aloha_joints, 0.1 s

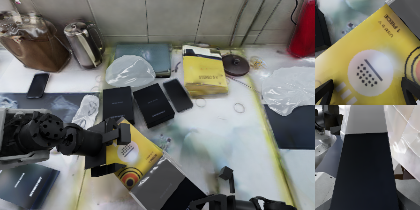R joints 0 -74 62 106 -105 -24 51, 233 -190 150, 13 99 -4, -4 -4 -100, 50. L joints 56 52 -95 -122 48 45 7, 368 7 181, 9 -51 -86, -99 -15 -1, 90. Camera 254 -105 639, 49 2 -87, 1 -100 -1
[0.978, 0.905, -1.651, -2.126, 0.832, 0.782, 0.119, 0.99, 0.006, -1.285, 1.078, 1.847, -1.829, -0.426, 0.885, 0.55]

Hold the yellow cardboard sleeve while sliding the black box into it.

[0.978, 0.905, -1.651, -2.126, 0.832, 0.783, 0.119, 1.00, 0.007, -1.253, 1.078, 1.826, -1.813, -0.412, 0.921, 0.10]
